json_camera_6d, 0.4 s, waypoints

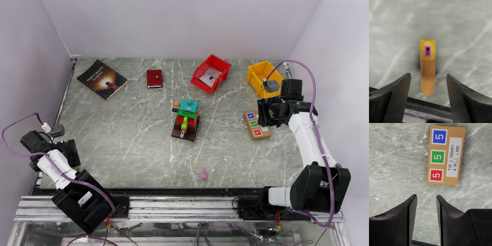R 309 -10 956, -18 -4 98, 96 -21 17, 31. L -443 155 943, -17 4 98, 95 -26 18, 55. Camera 953, 3 -52 -85
{"right": {"position": [0.309, -0.010, 0.956], "rotation": [-0.201, -0.976, -0.079, 0.962, -0.212, 0.171], "gripper": 0.031}, "left": {"position": [-0.443, 0.155, 0.943], "rotation": [-0.260, -0.966, -0.005, 0.950, -0.257, 0.177], "gripper": 0.055}}

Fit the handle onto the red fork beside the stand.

{"right": {"position": [0.308, -0.010, 0.956], "rotation": [-0.202, -0.976, -0.080, 0.962, -0.213, 0.173], "gripper": 0.031}, "left": {"position": [-0.449, 0.165, 0.976], "rotation": [-0.263, -0.965, -0.002, 0.948, -0.259, 0.184], "gripper": 0.056}}
